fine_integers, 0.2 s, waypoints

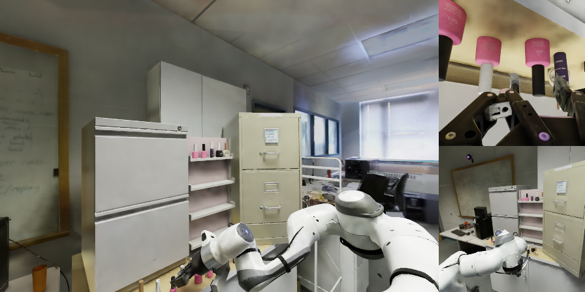R 669 155 65, 66 40 -63, -52 85 0, 46. Camera 35 452 573, 77 -63 1, -63 -77 -1
66936,15510,6534,-6201,21840,2893,4631

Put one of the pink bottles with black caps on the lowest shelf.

67383,16374,6031,-6224,21681,3036,4242
